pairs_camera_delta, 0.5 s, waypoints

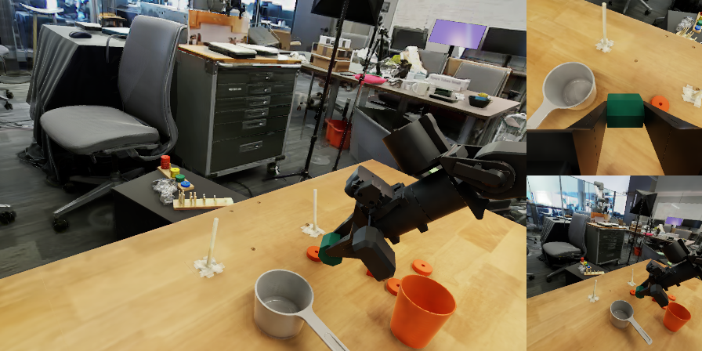R 114 108 518, -72 49 49, 32 -39 86, 35. Camera 414, 13 -89 -44

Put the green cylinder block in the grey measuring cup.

position x=-66 y=+22 z=-73 rotation rx=-0.9 ry=+6.8 rz=+4.4 grip=-6
